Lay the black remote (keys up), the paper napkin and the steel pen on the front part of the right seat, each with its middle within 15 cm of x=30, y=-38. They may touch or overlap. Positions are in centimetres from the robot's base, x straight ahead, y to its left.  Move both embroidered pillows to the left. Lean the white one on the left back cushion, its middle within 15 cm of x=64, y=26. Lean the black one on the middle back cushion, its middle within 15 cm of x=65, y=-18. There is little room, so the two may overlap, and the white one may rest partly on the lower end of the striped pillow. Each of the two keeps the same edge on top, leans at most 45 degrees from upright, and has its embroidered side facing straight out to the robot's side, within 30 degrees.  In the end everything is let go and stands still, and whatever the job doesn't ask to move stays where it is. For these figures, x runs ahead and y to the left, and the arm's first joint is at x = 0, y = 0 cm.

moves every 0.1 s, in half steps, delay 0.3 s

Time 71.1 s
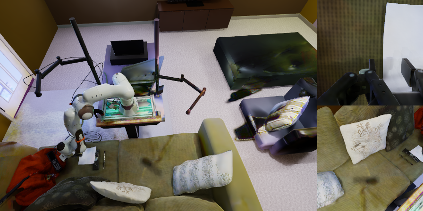C555 R303905386500599511600499509041e359750426

R499472498
R499444498
R501400497
R505366497
R522344493498508501500
R538334489498516501500
R565340479498526501500
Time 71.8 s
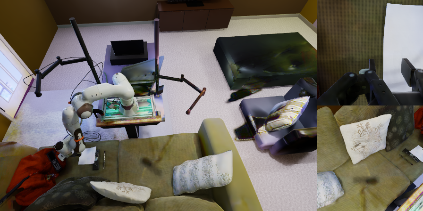C555 R302898385499599511600500509041e359744426

R583348469499534503500
R601368457499544503508
R611382446501550504508
R603406449501548504510
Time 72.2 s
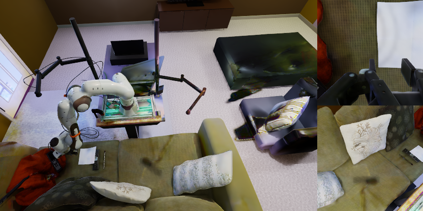C555 R305876381499600509600501501041e362724426

R590424455501544504500
R571438463501542504500
R562444467500542507500
R557446463500540507500
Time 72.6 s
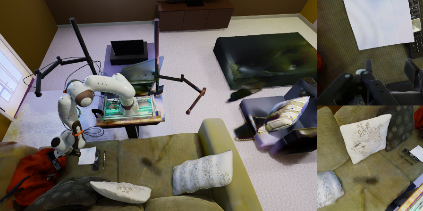C555 R321860372501600508598501479051e371707423

R555448459500540507500
R557446453500540507507
R557444453499540506507
R557444453499538506505
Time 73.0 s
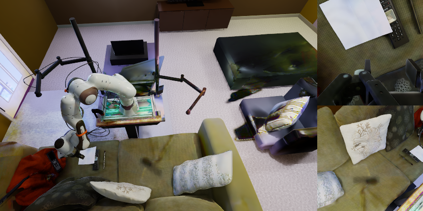C555 R333853367501600507592502460052e379699420

R557444453499538506500
R557442453500540507500
R555444452500540507500
R556444451499540506507
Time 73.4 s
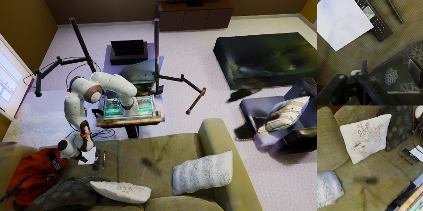C555 R343846359501600506583502444059e387694418

R558444450499540506507
R556444451499538506506
R557444448499540506500
R559442447498540504500
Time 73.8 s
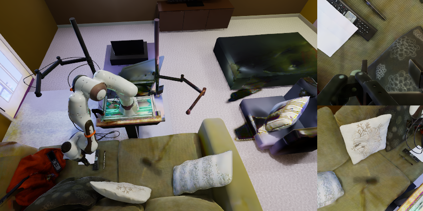C555 R354839353501600505570503429063e394689417

R556444447498540504500
R556444447498540504507e555478497
R557444445499540506507e555480497
R557444445499538506506
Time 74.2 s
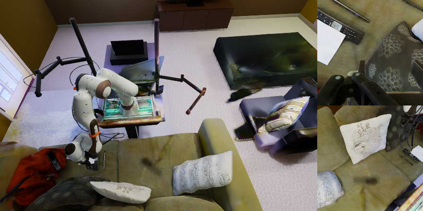C555 R364832346501600504556503417066e402685417

R561444443498538504500
R560444442498540504500
R555444442499540503500
R555444438499540503507
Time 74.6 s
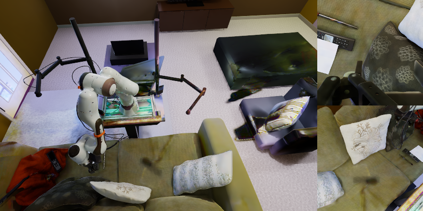C555 R375825339500600503539503408073e409682418

R556444432498540504507
R555444430497540502506
R556446429497540502500
R558446428497538502500
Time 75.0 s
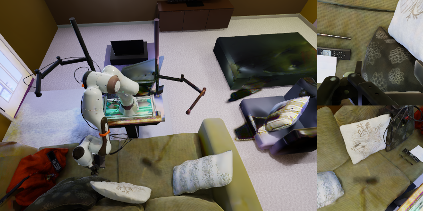C555 R385818334501600502521502402077e415679419

R559448425498538504500
R540460440499528503500
R539466436499526503507
R541468432499528503507
